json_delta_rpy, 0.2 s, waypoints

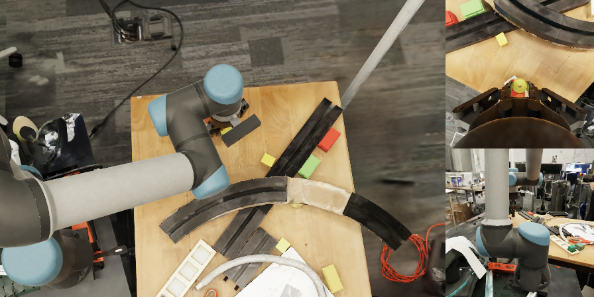R 477 228 101, 1 0 -100, -92 -38 -1, 34. Camera 394 -101 1181, 6 25 -97, 98 -22 0

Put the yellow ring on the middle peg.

{"arm": {"position": {"x": -31.8, "y": 46.1, "z": -13.1}, "rotation": {"roll": -0.2, "pitch": 0.7, "yaw": 21.0}, "grip": 0.00}}
